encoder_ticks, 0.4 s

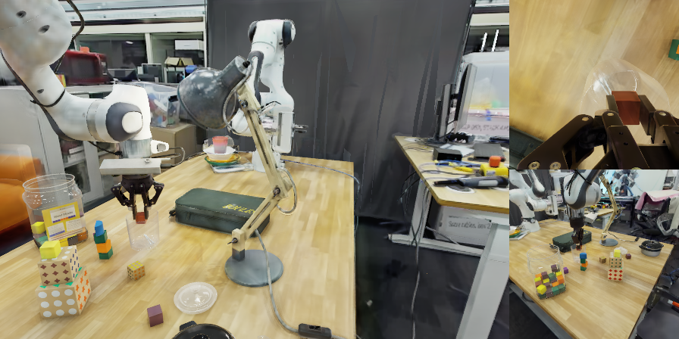R joints 10 44 5 -95 -4 138 -22, 651 165 101, -3 -1 -100, -61 79 1, 25. Camera 145 -471 479, 83 46 -31, 49 -87 2
2164,2552,2101,967,2003,3618,1793,25

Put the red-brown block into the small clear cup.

2167,2580,2098,969,2002,3666,1799,0
